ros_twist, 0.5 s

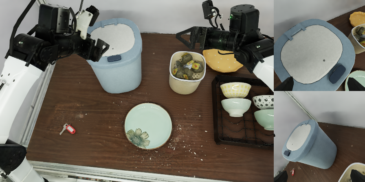R 494 -103 309, 50 78 -37, 53 -62 -58, 94. L 453 194 331, 63 -41 -66, -54 -84 0, 80. Camera -2 7 862, 46 8 -89, 4 -100 -7

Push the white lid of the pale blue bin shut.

finished: true
